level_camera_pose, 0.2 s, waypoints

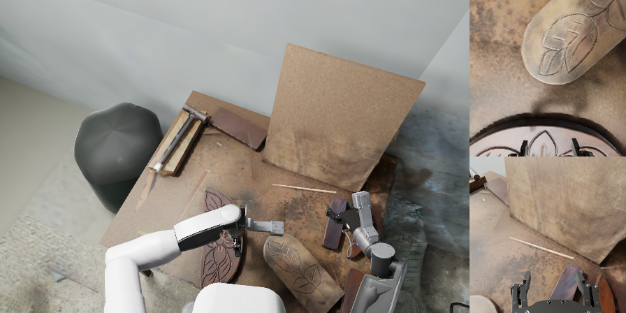R 383 1099 416, -17 58 80, 98 0 20, 70. L 44 1223 329, 8 100 -1, -3 -1 -100, 70. Camera 1292, 2 88 48, 100 -2 0
R596775354483558580598500520070 L511806332508600499497499400070

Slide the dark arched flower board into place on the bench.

L517808331501600500487500401070
